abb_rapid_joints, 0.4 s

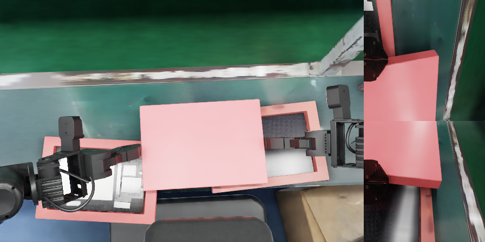R joints 5 -99 29 -128 -124 27 2, 279 -204 79, 12 65 -75, 13 -76 -64, 4. L joints 32 66 9 -140 114 41 31, 273 128 83, 27 -58 -77, -17 -82 55, 1. Camera 161 19 1034, 19 -1 -98, -4 -100 0
T_ROB_R: MoveAbsJ [4.8,-99.5,28.6,-128.3,-123.8,26.9,1.8], vmax, fine, tool0;
T_ROB_R: g_MoveTo 3.5;
T_ROB_L: MoveAbsJ [32.2,65.5,8.6,-139.7,114.3,40.9,31.1], vmax, fine, tool0;
T_ROB_L: g_MoveTo 1.4;

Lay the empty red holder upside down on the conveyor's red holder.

T_ROB_R: MoveAbsJ [5.3,-83.8,26.1,-136.8,-125.7,25.7,-19.0], vmax, fine, tool0;
T_ROB_R: g_MoveTo 5.0;
T_ROB_L: MoveAbsJ [47.8,59.5,35.0,-134.3,109.6,57.7,15.3], vmax, fine, tool0;
T_ROB_L: g_MoveTo 4.0;
